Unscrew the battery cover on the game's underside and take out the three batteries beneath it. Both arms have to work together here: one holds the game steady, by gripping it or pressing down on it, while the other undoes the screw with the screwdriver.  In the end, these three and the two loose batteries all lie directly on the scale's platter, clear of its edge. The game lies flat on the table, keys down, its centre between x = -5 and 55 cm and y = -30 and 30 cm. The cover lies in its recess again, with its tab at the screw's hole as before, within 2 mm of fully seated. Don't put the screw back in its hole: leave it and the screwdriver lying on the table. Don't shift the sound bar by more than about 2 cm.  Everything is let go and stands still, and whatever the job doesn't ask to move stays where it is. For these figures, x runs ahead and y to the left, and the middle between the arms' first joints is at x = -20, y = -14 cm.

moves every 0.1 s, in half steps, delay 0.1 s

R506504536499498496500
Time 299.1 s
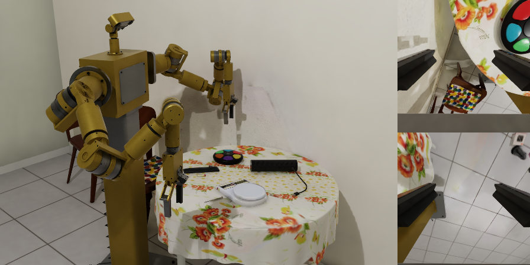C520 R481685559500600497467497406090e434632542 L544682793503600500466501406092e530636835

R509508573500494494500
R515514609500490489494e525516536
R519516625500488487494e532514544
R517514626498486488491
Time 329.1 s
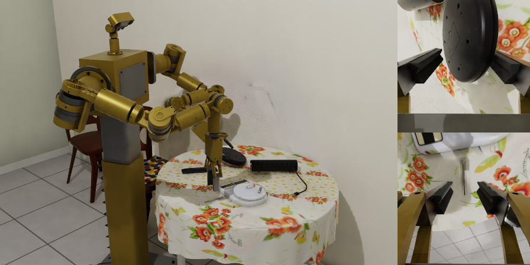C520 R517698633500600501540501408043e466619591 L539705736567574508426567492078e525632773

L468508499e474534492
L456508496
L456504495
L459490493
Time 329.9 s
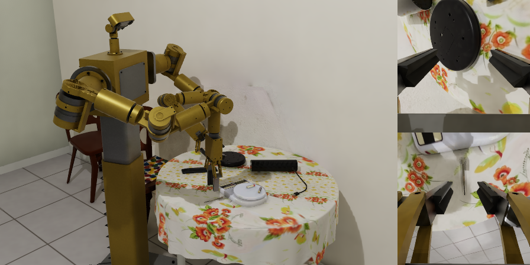C520 R517698633500600501540501408043e466619591 L527702734560580506420560497085e522635771

L559466500502530554500
L572466506503526556500
L572466506504524558500e545448603
L563470505503518550500e522464556
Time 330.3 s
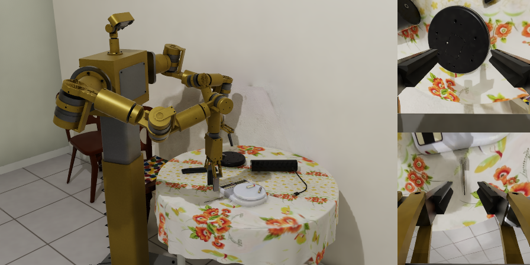C520 R517698633500600501540501408043e466619591 L536696734523597500405522523085e538621792

L549478502502514542500
L527488499501508521500
L511494496
L500498500
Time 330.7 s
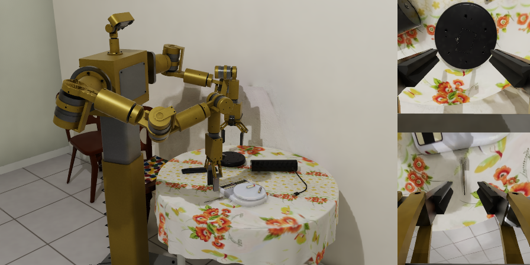C520 R517698633500600501540501408043e466619591 L545693735500600500405500532085e541615799

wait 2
R499534503500496500495 L495536491
R499570504500492500495 L490570484
R495568504498492501493 L486576490
R494550502498496501493 L487564494
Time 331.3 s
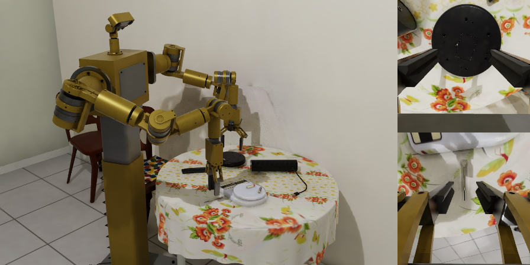C520 R518706634501600501544500410039e465622592 L544701732500600499405500532085e540619798

R497530503500498500493 L490540497
R496520501501500502493 L494524502
R497516499501500502493 L498516501
R500514500500500500493 L499514503
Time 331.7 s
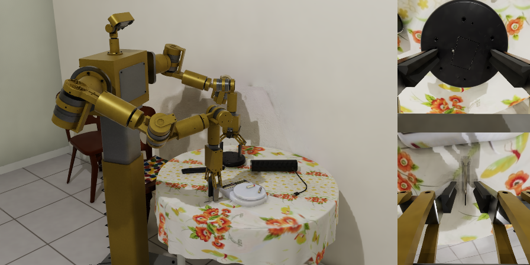C520 R517712634501600501545500411029e464625592 L542708731499600500405500532085e538623798

R500508500500500500493 L499508503
R499502498500500500493
R500500500500500500493
R500502500500500500493
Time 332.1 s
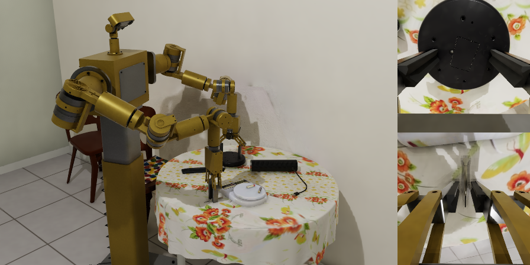C520 R517713634501600501545500411020e464626592 L542709731499600500405499532085e538624798

R500500500500500500493
R500500500500500500494
R500500500500500500495
R498500501500500500495
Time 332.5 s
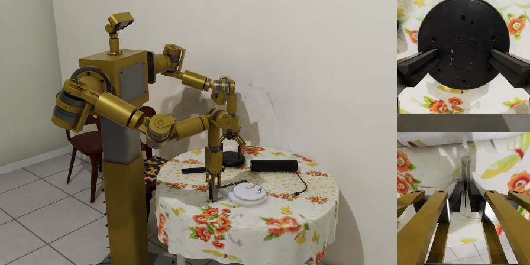C520 R517713634501600501545500411011e464626592 L542709731499600500405499532085e538624798

R500500500500500500495
R500500500500500500495
R500500500500500500495
hold
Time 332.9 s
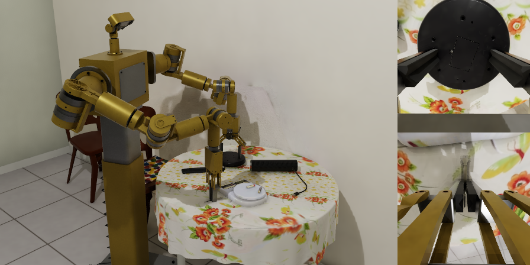C520 R517713634501600501545500411005e464625592 L542709731499600500405499532085e538624798

hold
R500500500500500500507
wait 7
R500470500 L501500497500496500500
R500442500 L501500496500492500500
R501430532508486493500 L502500493500486500500
R496428561517472488500 L503500490500480500500
R490432586526458484500 L505500485500470500500
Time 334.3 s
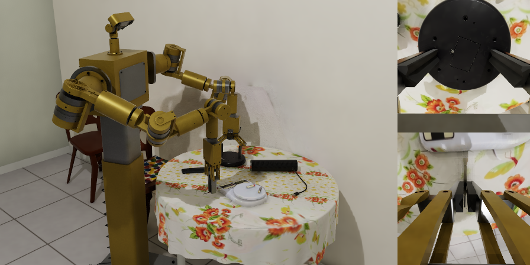C520 R516703639503600505552502414005e465623591 L542710731499600500403499525085e538624797

R487434602531450480500 L508500480500464500500
R489448601535454473500 L507500478500462500500
R487466596539458467500 L505500479500460500500
R485482584543462466500 L504500482500470500500
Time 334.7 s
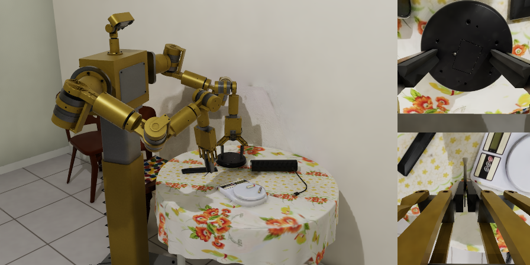C520 R514689661515594532579508440005e462626585 L544710728499600500400499503085e537624793

R500500500500500500500 L500500500500500500500
R500500500500500500500 L500500500500500500500
R506472540514486485500 L508502499500478500500
R496502506505498496500 L502500495500494500500
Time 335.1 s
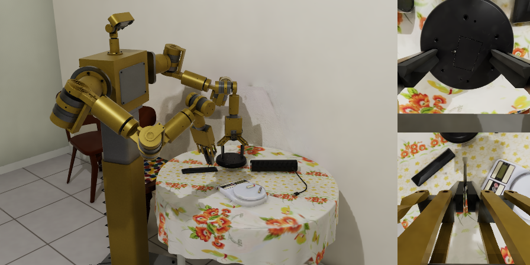C520 R514686670520587545586506450005e459632580 L545710728499600500400499493086e537624793

hold
hold
R498502507504496499500 L501500496500496500500
R498502513509494495500 L500500494500492500500
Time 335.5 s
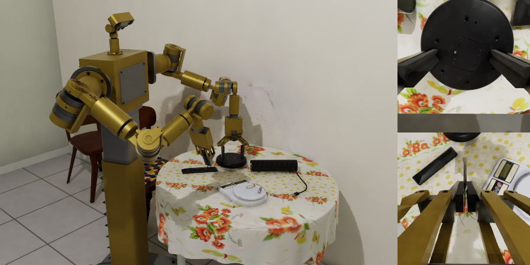C520 R514687670520587546587506451005e457634578 L545710727499600500400499492086e537624793

R496504514511494494500 L499500492500492500500
R494508513509494495500 L499500492500492500500
R493508511509494495500 L499498492500492500500
R494506513508492493500 L499498492500494500500
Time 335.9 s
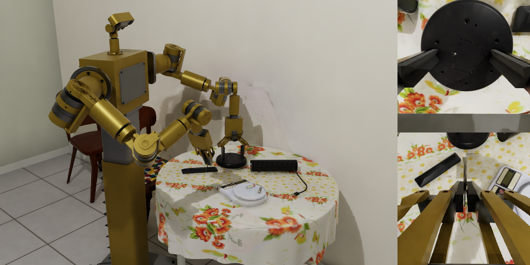C520 R513687673522582552589505456005e454638576 L545710726499600501401499486086e537624791

R492502531518486485500 L500486494
R491494552528480477500 L501474496499502498500
R488504527516490490500 L501462497499520498500
R492510501 L502456499500534500500
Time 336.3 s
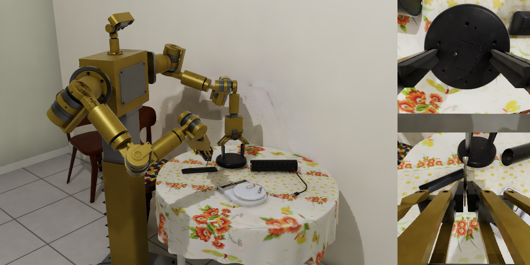C520 R512686680524572566594499466005e448645572 L545707725500600501401500488086e537622790

L504448499500544500500
L503442497500550500500
L503448497497542499500
L505458496497532499500
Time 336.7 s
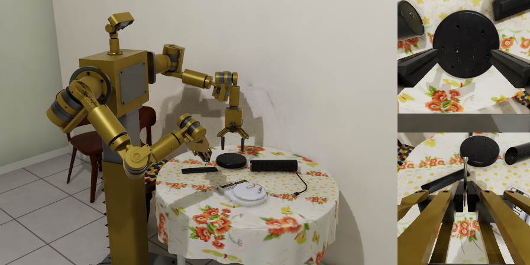C520 R511687681523571566594500466005e447646572 L544697725499600501402499522086e538616789

L501478497500516500500
L503492497
hold
hold
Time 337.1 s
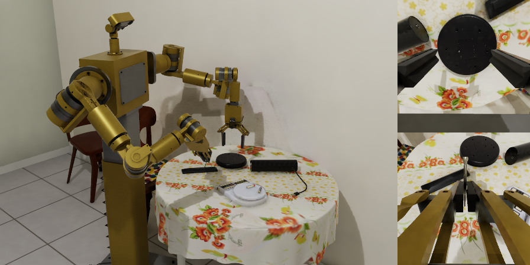C520 R511687681523571566594500466005e447646572 L545693725500600500405499532086e539613790

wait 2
L475480477481500507495
L451462452462500513495
L436448440449500518493
L425440431442500521493
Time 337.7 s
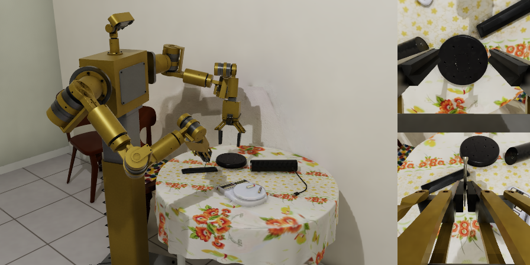C520 R511687681523571566594500466005e447646572 L537686717493598481406500533081e540616797

L420438431440500521493
L421440433440498521493
L435464442454498519493
L448488455467500514493
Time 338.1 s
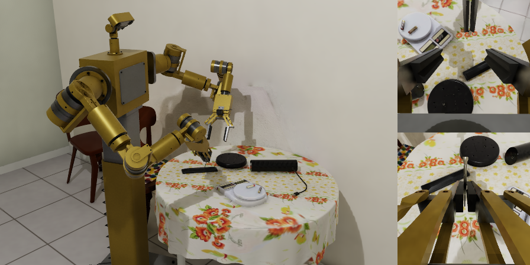C520 R511687681523571566594500466005e447646572 L521673700480579442405500533071e537629814

L467516461484500508493
L478538468497500503493e481540475
L486526479501500502493e488524477
L487508494501502502493
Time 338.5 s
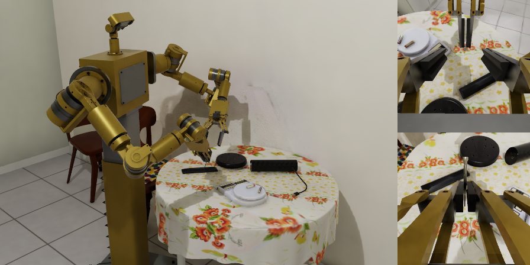C520 R511687681523571566594500466005e447646572 L516675692477571433405500532060e533638816

L498500501500500500493
L500500500500500500493
L500500500500500500493
L500500500500500500493
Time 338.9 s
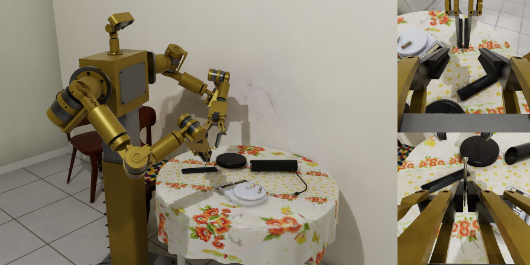C520 R511687681523571566594500466005e447646572 L515676692476571433406499533050e532639815

L500500500500500500493
L500500500500500500493
L500500500500500500493
L500500500500500500493
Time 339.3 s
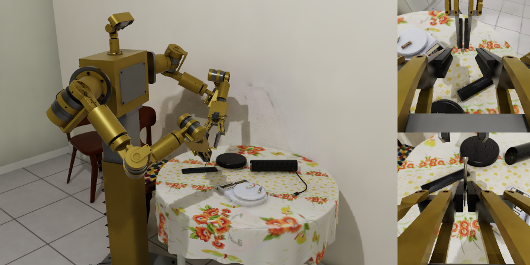C520 R511687681523571566594500466005e447646572 L515676692476571433406499533040e532639815

L500500500500500500493
L500500500500500500495
hold
hold
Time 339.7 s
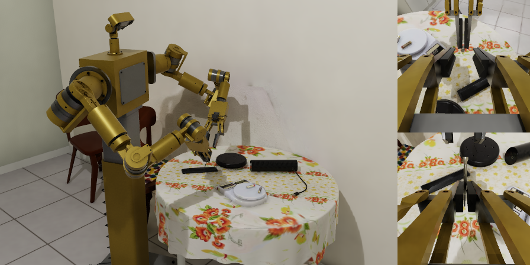C520 R511687681523571566594500466005e447646572 L515676692476571433406499533031e532639815

hold
L500510489500500500490
L498520477500500500490
L493526475500500500493
L489526476
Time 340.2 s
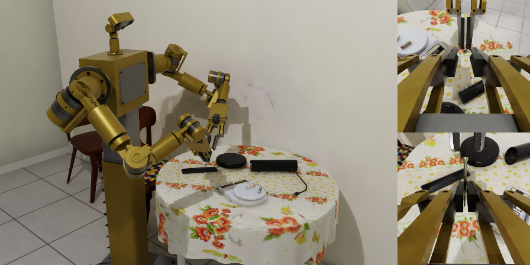C520 R511687681523571566594500466005e447646572 L515678689477571433405500532021e531640813

L488528477
L487528475
L491516486501500502480
L495504498501500502480
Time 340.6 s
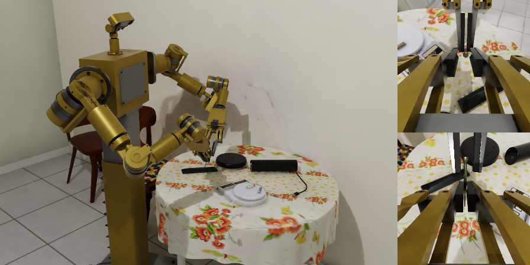C520 R511687681523571566594500466005e447646572 L513683685477571433405500532015e530642810

L500500500500500500491
hold
hold
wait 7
R500500500500500500516
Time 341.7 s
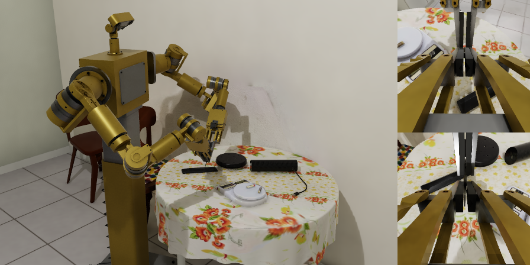C520 R511687681524571566594500466005e447646572 L513684684477571433405499532002e530643810

R500500500500500500516
R500500500500500500512
hold
hold
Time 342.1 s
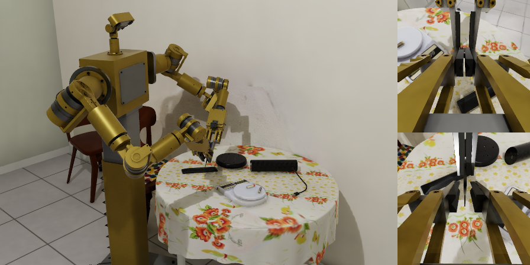C520 R511687681524571566594500466019e447646572 L513684684477571433405499532002e530643810

hold
hold
R500500500500500500521
R500500500500500500521
R500500500500500500515
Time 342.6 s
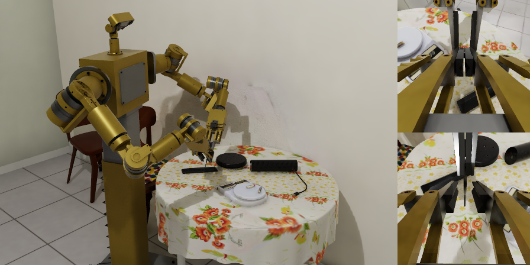C520 R511687681524571566594500466031e447646572 L513684684477571433405499532002e530643810

hold
hold
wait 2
R495484487
R490468472
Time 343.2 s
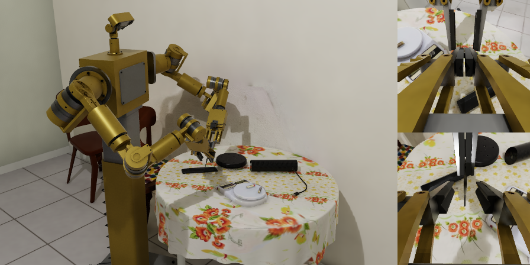C520 R511687680523571566594500466039e447645571 L513684684477571433405499532002e530643810

R492464465
R492466465
R496480478 L517484524
R501494491 L536466549
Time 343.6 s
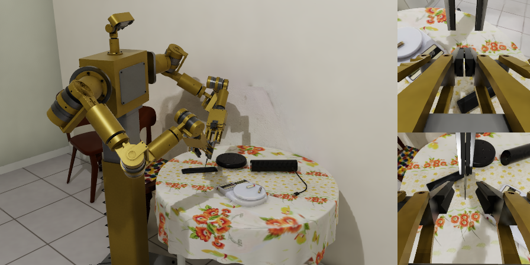C520 R509680674524571566594500466039e447643567 L513683685476571433405499533002e530642811

R521508522504500499505 L554464562507488502499
R538516548508502497505 L559468564514476504499
R544520565509504497508 L554482555521464505499
R546522569509504497506 L550494546528452507500
